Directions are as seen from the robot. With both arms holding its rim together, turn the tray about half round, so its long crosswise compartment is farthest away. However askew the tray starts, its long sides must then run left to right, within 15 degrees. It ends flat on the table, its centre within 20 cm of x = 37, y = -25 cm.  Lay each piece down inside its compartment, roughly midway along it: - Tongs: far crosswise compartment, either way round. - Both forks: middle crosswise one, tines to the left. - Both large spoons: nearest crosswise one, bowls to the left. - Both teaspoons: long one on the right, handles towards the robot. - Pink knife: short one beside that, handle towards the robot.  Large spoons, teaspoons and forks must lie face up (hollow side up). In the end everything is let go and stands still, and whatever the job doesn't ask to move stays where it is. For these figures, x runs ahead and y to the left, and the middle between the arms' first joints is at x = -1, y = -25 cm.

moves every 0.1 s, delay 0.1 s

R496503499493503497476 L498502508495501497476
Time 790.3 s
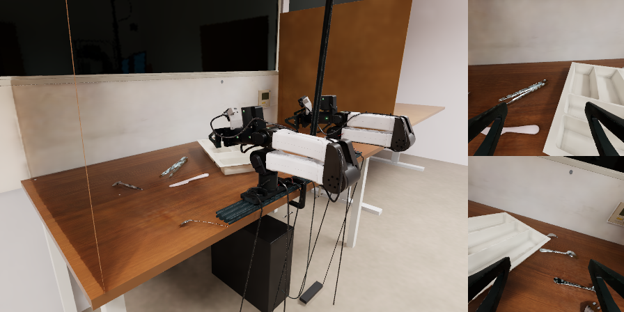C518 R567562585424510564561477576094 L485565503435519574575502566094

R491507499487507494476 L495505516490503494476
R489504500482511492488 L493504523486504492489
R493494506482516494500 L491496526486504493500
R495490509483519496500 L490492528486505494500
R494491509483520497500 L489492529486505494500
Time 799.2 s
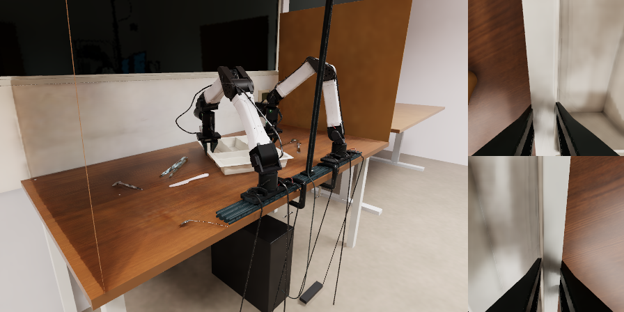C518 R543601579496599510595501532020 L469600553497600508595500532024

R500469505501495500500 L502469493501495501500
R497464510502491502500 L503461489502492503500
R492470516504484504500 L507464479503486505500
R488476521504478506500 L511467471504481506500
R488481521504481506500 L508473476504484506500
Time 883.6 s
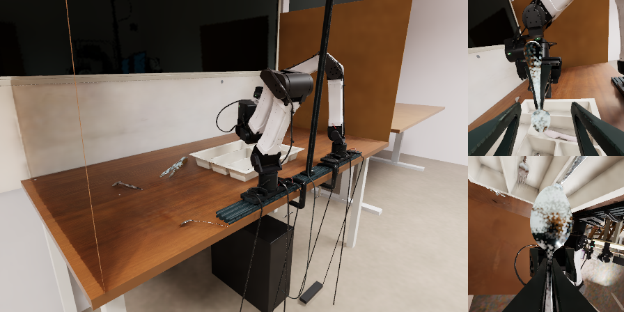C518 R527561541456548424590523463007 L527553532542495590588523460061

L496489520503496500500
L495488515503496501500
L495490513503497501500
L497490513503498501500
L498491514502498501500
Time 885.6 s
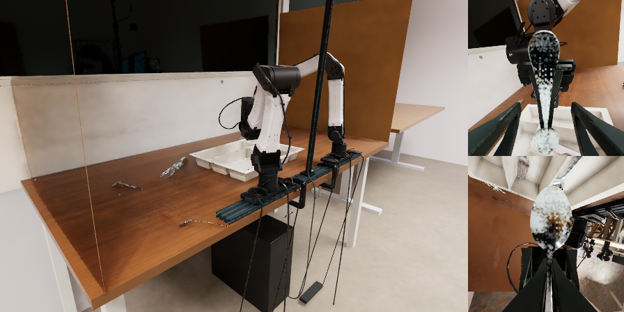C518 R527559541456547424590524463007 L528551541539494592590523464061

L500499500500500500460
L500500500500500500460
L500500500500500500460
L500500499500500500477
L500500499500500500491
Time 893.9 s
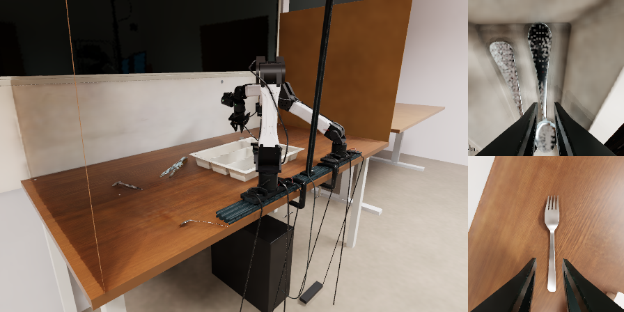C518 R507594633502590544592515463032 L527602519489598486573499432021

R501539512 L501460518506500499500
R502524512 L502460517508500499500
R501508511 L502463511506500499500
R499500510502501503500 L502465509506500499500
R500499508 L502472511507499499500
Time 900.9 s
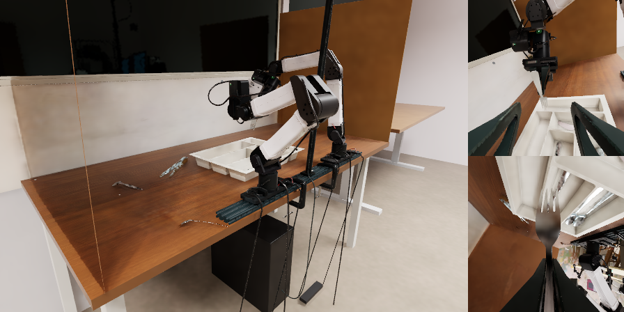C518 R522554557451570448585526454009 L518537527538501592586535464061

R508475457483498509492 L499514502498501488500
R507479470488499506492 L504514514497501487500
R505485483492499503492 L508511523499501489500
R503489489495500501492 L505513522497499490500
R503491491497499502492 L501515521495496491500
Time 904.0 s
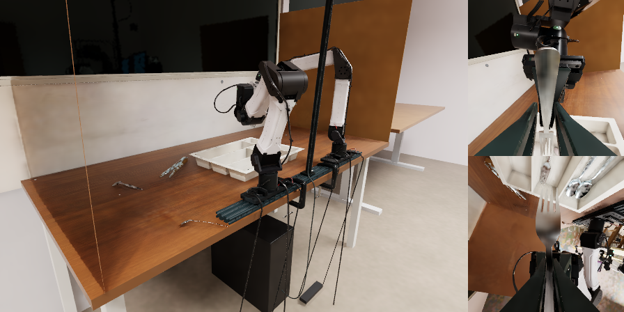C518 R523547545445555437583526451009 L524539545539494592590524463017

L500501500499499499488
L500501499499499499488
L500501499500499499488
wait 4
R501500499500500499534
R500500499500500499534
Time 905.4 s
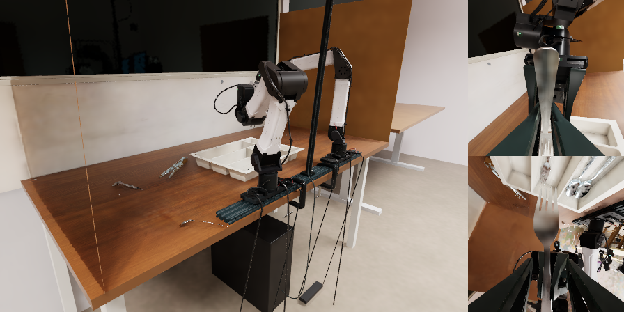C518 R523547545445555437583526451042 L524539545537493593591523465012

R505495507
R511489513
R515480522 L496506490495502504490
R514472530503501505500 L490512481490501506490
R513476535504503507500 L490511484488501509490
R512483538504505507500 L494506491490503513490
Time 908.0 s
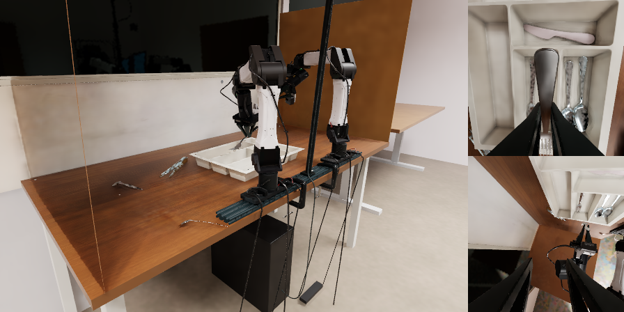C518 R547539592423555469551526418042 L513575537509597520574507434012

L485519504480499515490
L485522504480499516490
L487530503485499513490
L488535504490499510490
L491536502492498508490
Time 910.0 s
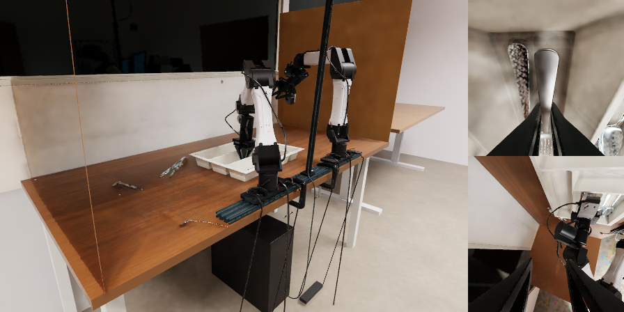C518 R547539592422555470551526418042 L509603539490599493573502432012

L499507495496499501490
L499507496496499501490
L499505496497500501490
L499502498
hold
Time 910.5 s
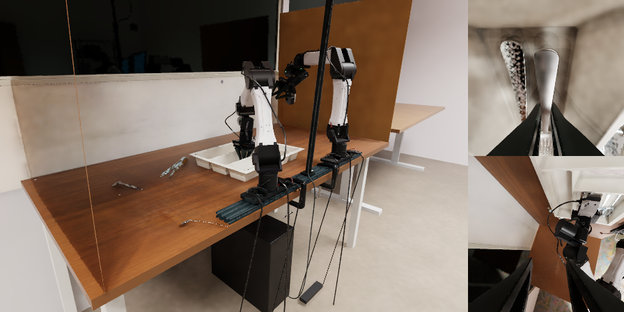C518 R547539592422555470551526418042 L509605538490599490573501432012

hold
hold
hold
L501500501500500500514
L501500500500500500511
L500500501500500500508
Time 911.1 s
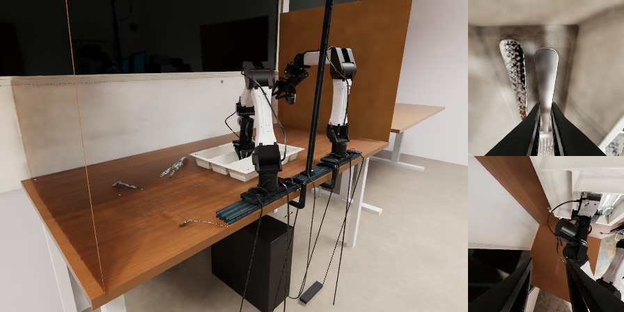C518 R547539592422555470551526418042 L508605538489599490573501432018

hold
hold
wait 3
L500492502
L500486503
L499471507
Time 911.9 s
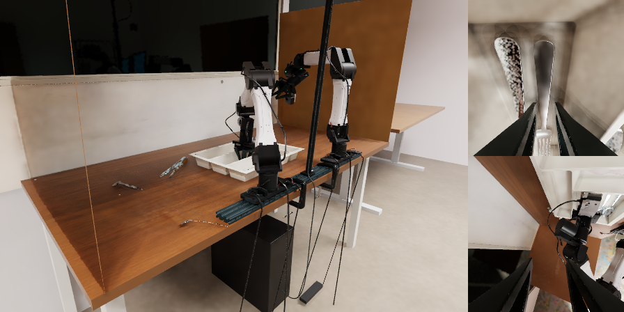C518 R547539592422555470551526418042 L509605537490599488573499432023

L498458510503500501500
L496446503506495501500
L495438494509491502500
L491450482511484503500
L488468474512479504500
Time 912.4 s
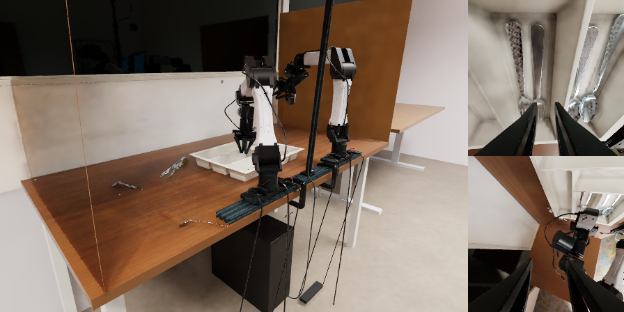C518 R547539592422555470551526418042 L509590535490598485576498435023

L490487475508482502500
L490497469505481502500
L489499465506479502500
L491497471505483502500
L490495471507481502500
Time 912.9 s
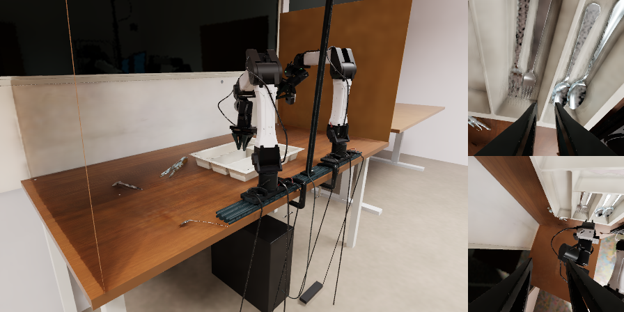C518 R547539592422555470551526418042 L505585523490599490589504454023

L489498467507479502500
L491499470505482502500
L491498471506481502500
L491500466507479503500
L492500471505483502500
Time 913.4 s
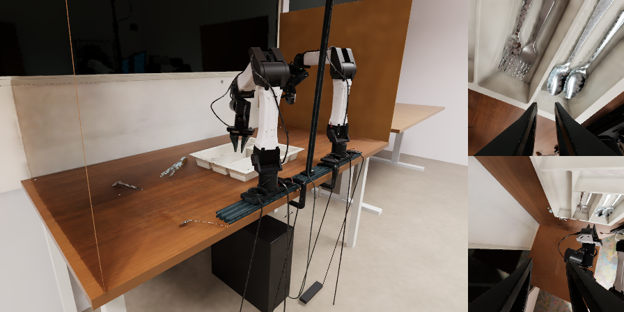C518 R547539592422555470551526418042 L502584511489599493597509475023

L491498471506482503500
L490501466506480502500
L492501471505483502500
L493500471505483502500
L492502465505480502500
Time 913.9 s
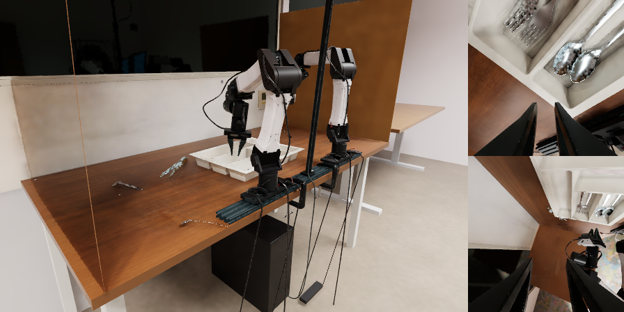C518 R547539592422555470551526418042 L499583499488599496599512499023

L494503470504484502500
L495502468504484502500
L494504463504481501500
L496504469503485501500
L497503470504485501500
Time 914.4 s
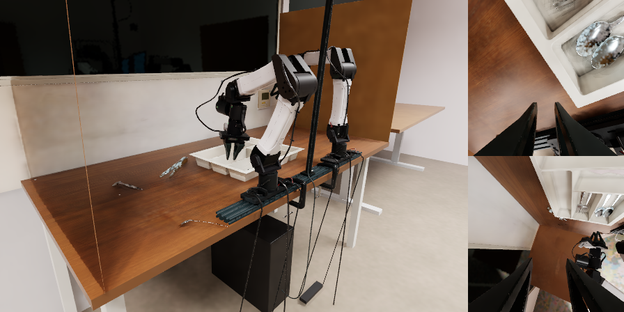C518 R547539592422555470551526418042 L495583486485599498596515525023

L496504465504483501500
L498504471504487500500
L499504472504488500500
L498506467505486500500
L500506474504490500500
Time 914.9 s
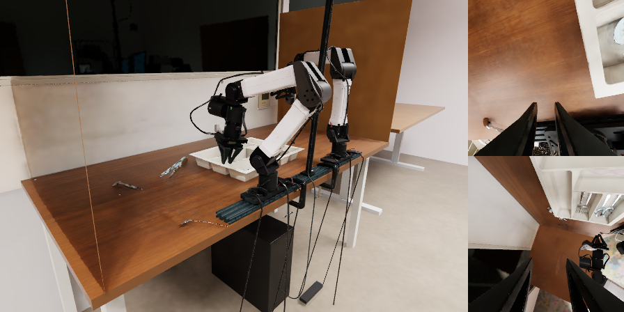C518 R547539592422555470551526418042 L491582473482598498586516549023

L500505474504490500500
L499505470505488500500
L500505477505491500500
L500505477505492501500
L498505473506489501500
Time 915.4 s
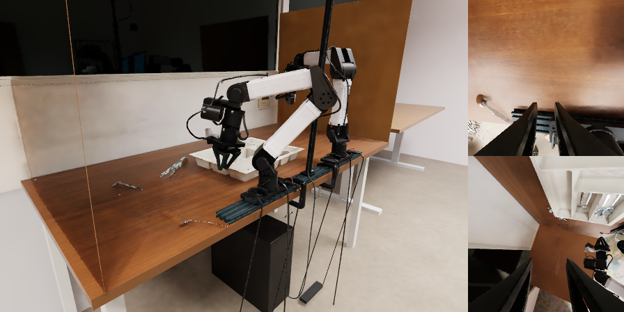C518 R547539592422555470551526418042 L489582460481598498571515569023

L498505479505492502500
L495505479506492503500
L493504474506488503500
L495504480505491503500
L493502478506491503500
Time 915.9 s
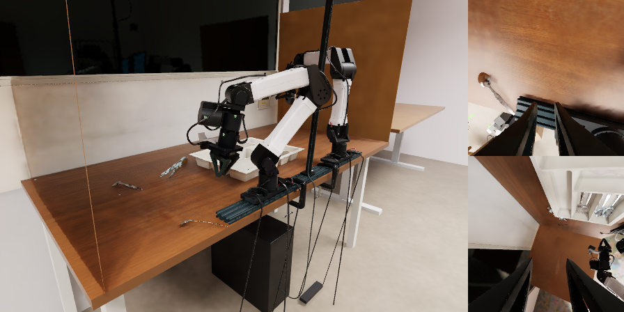C518 R547539592422555470551526418042 L488583447481598498554512584023

L489500472506487505500
L489498478504490506500
L487495475504489507500
L485493469504486507500
L485493474503489507500
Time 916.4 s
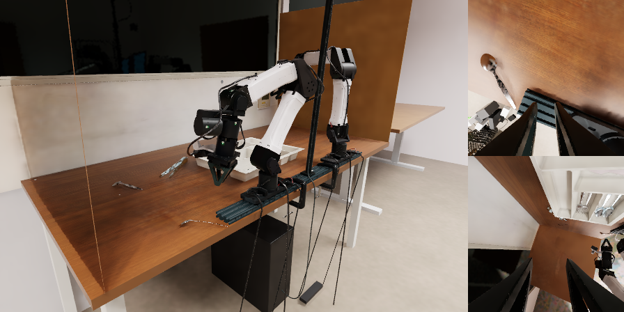C518 R547539592422555470551526418042 L486585436482598500536506593023

L487494476503489507500
L487494476503488507500
L486493473502487507500
L489494482502491506500
L491494484501492506500
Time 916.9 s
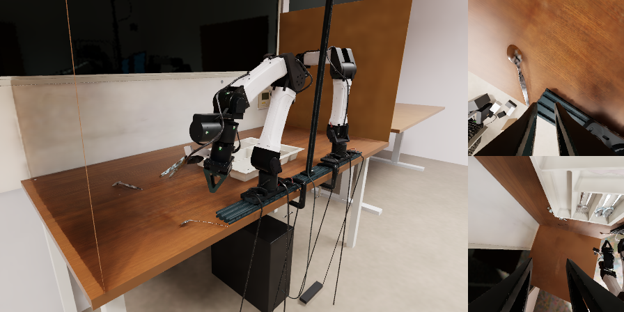C518 R547539592422555470551526418042 L483585426480598501519503598023

L490494484501492506500
L490493483501492506500
L491493486501493506500
L491494487501493506500
L491494487500494505500
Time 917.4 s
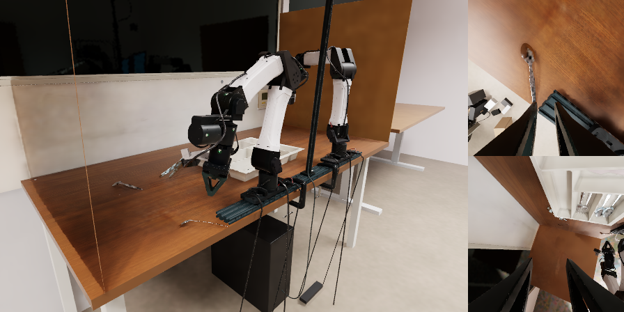C518 R547539592422555470551526418042 L482585421479598501510501600023

L492494487500494505500
L492494487500494505500
L493494489500495505500
L493494492500496505500
L493493494499498505500
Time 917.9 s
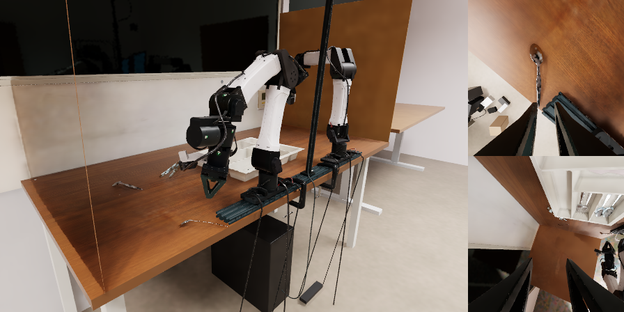C518 R547539592422555470551526418042 L481585418479598501504500600023

L494493495499498505500
L494494495499499505500
L494494495499499505500
L495495496499499504500
L497496498499500503500
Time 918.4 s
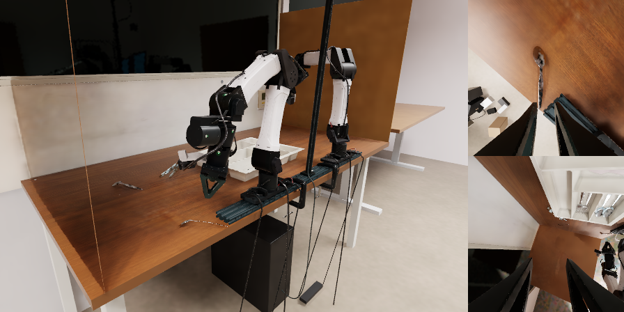C518 R547539592422555470551526418042 L480585417476597500502500600023

L498497499
L499497499
L499498499
L500498499
hold
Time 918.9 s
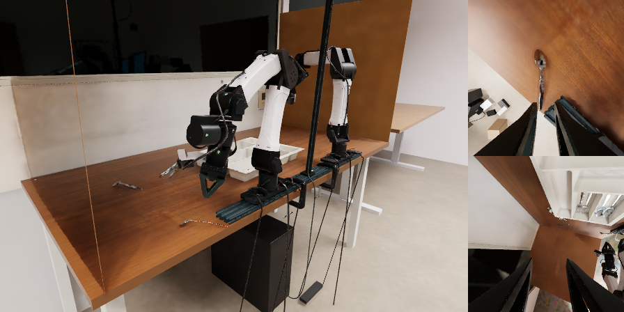C518 R547539592422555470551526418042 L480584417474597500502500600023

hold
hold
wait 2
L500503501494500498507
L499506501487501496507
L502511503483501493500
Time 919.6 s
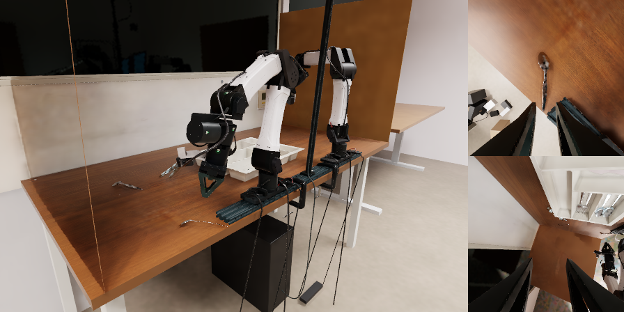C518 R547539592422555470551526418042 L478583415472596495502506600027

L509519507483499489500
L512522505482497488500
L513521502481496488500
L514529500482496488500
L514536499484496489500
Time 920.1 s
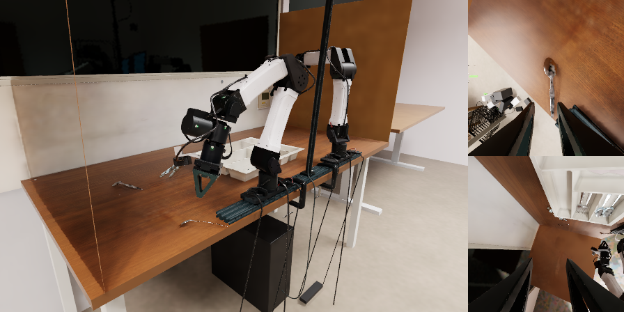C518 R547539592422555470551526418042 L475586417474593472508531595029

L517532499489495490500
L517532498495495490500
L514531497497496492500
L512533499499497492500
L514531502500498492500
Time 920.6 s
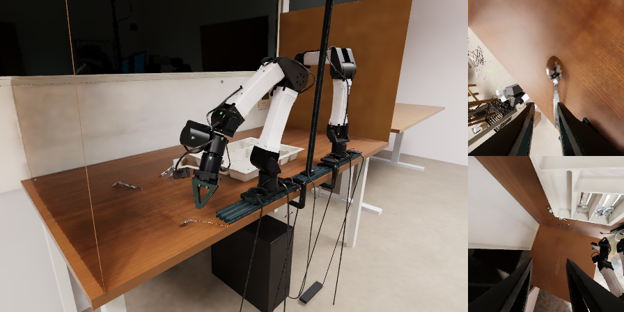C518 R547539592422555470551526418042 L475594415477589460506542590029

L514527502501498493500
L514523503501498493500
L514522503501499493500
L513522503501499493500
L514521504501499493500
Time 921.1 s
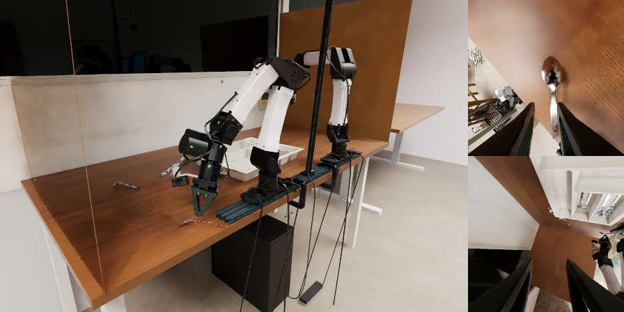C518 R547539592422555470551526418042 L474599415478589460506542590029

L514520504501499493500
L514520503501499493500
L514518503501499493500
L515516504501499493500
L515514504501499494500
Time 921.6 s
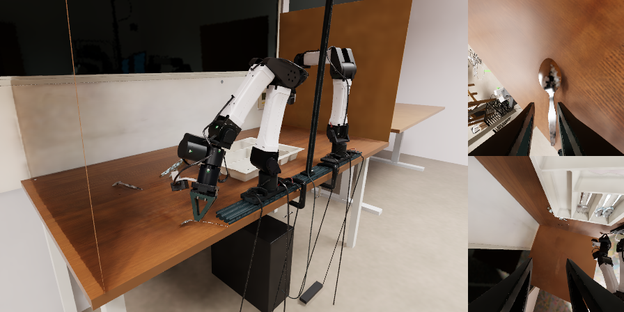C518 R547539592422555470551526418042 L473601414479589460506542591029

L515514504501499494500
L515514504501499494500
L515514504501499494500
L512511503500499495500
L507505501499500496500
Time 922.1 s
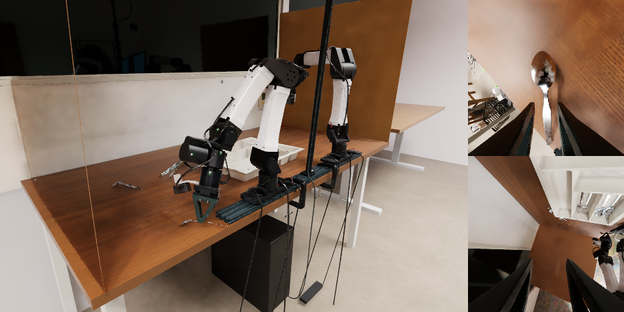C518 R547539592422555470551526418042 L476604415482590461507541591029

L504502500
L503502500
L502502501
L502502501
L502504501500500499471
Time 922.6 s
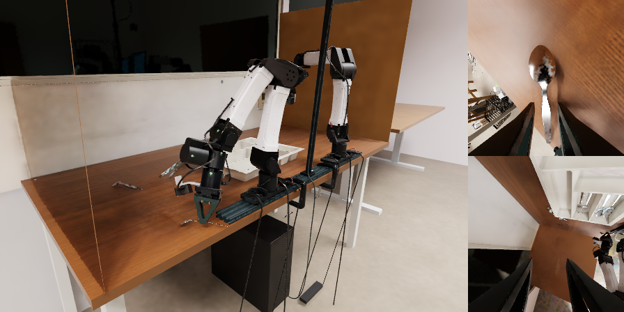C518 R547539592422555470551526418042 L477604415483590460508542591029

L502506501501500499471
L499503500500500501490
L500503502501500500490
L500503503501500500490
L500503503
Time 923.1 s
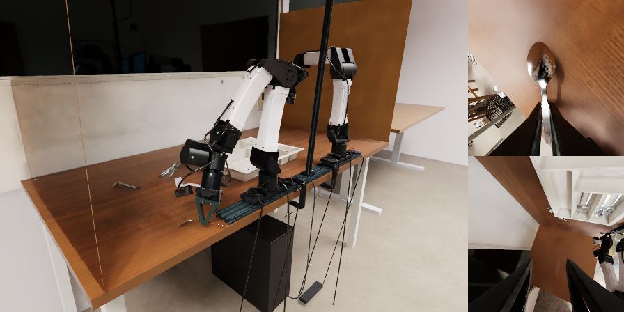C518 R547539592422555470551526418042 L477605414484590459508543590010

L501503503
L501503503
L501502503
L501502503
L501502502
L501502502
L501502502
L501502502
L501502502
L501502502
R500501496503498503520 L502488502
R500502492505496507520 L502475502
R500503487505495508510 L499460504502501501490
R501500484505494509500 L491449502502501504490
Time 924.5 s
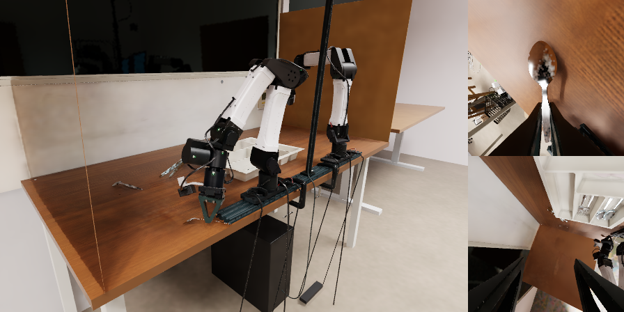C518 R546540592421554470551531420061 L481603416489591461509540591010

R500497484505494509500 L489445505503501506490
R500497483505494510500 L485445509504502508490
R500497483505494510500 L486447516506503508490
R500497483505494509500 L489452524509503507490
R500497483505494510500 L490458529511503507490
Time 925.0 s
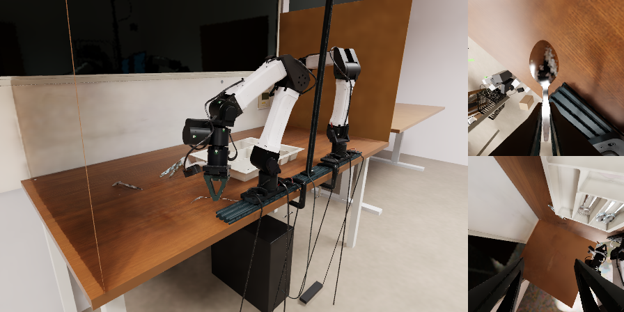C518 R546541589418549470552541425061 L486589423497596473513527595010

R500498482505494510500 L491463532513503507490
R500498482504494509500 L491468530512503507490
R500498482505493510500 L492471532513503507490
R499498481505493510500 L494472536514503506490
R499499481505493509500 L493474533513502506490
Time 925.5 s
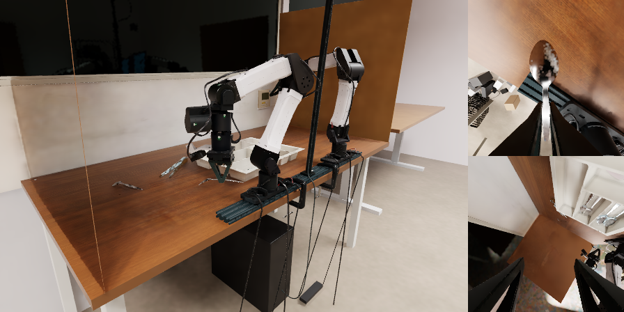C518 R546542586415544470551552432061 L490582437502600493517507598010

R499498480504493510500 L493474534514502507490
R499498480505492510500 L495474537516502506490
R499498481504493509500 L496475535515502506490
R499498481505493510500 L495475536515502506490
R499499480505492510500 L497474539517502505490
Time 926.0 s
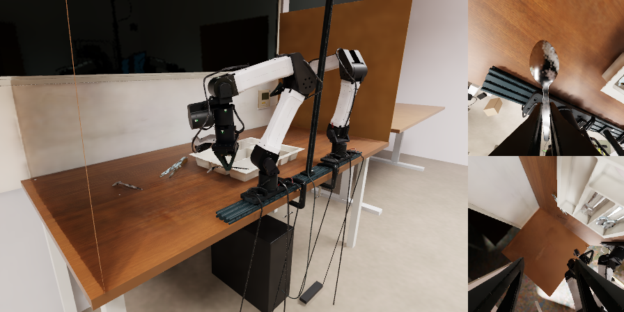C518 R546542583413538468549562439061 L494578451509599513519485597010

R500499480504493509500 L497475537516502506490
R500499481504493510500 L497475538517501506490
R500499480505492510500 L499475541518502505490
R500499481504493509500 L499476539517501504490
R500499481505492510500 L505476543519500502490
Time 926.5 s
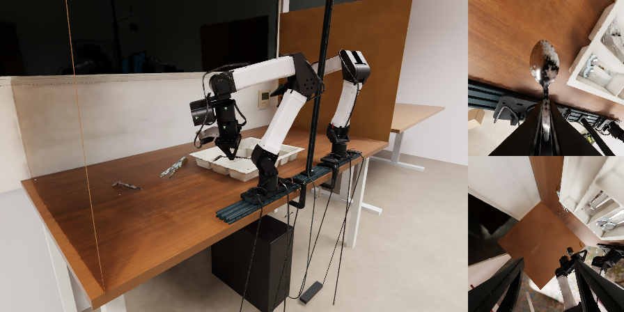C518 R545543579412532466546571447061 L497573464513594531523467591010

R500499480505492510500 L510475547521500499490
R500498481504493509500 L510476544520500499490
R501499480504493509500 L507478543521500500490
R501499480504493510500 L509478545522500498490
R501500481504493509500 L510479542520500498490
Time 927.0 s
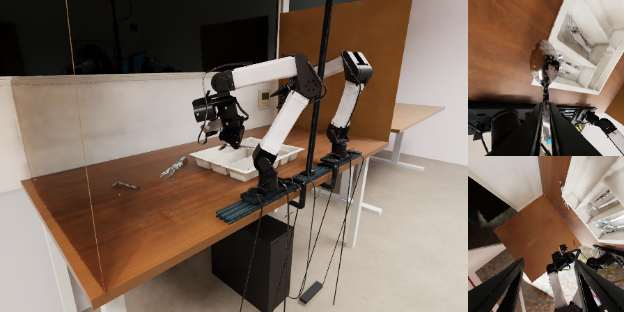C518 R545543576411526463542580456061 L501568479520585549523447582010

R501500480503492509500 L510478543521500498490
R501500480504492509500 L510477545522500498490
R501499481504492509500 L510478541521500497490
R502499480505493509500 L512476542522499495490
R502500480505492510500 L514475544523500495490
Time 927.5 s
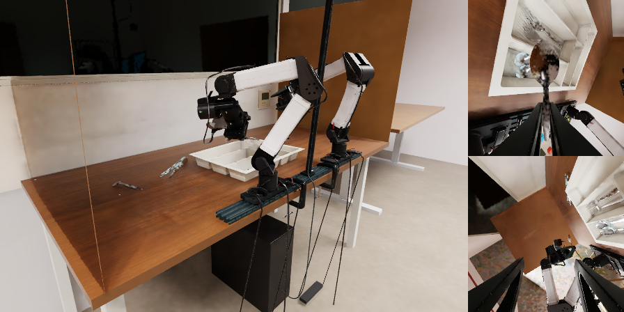C518 R544543572411521459537586465061 L506565494527571565523430567010

R502500480504493509500 L515474539521500494490
R502501480504492510500 L518472538521500490490
R503501478504492510500 L518472540521501489490
R503501481502493507500 L517476528516501489490
R503501480502492507500 L519477524513501487490
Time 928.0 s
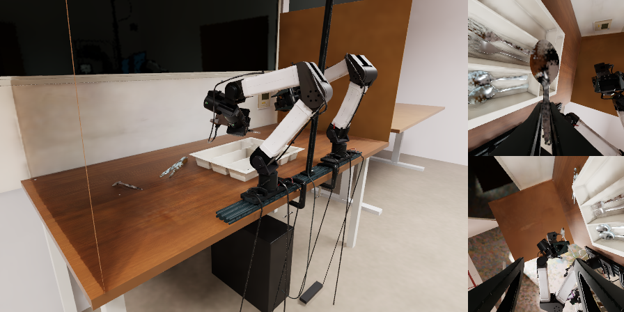C518 R544544568412515455528593476061 L509561510530552580523415547010

R502501480504492509500 L517478527514501489490
R503502477506491511500 L518476529515502490490
R504502476504491510500 L520478526513503486490
R504503477502491508500 L519481524511503486490
R504504478500491506500 L518482523510503487490
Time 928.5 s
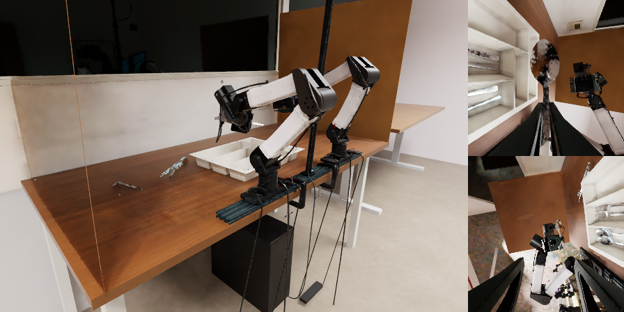C518 R543544564414509450516598491061 L514556523535532588520406527010

R504504479499492505500 L517484523509503487490
R505503480499492504500 L514485524509502488490
R505504481497493502500 L512487524508501489490
R504504483498493503500 L510488525508501490490
R503505483498494502500 L509487527509501491490
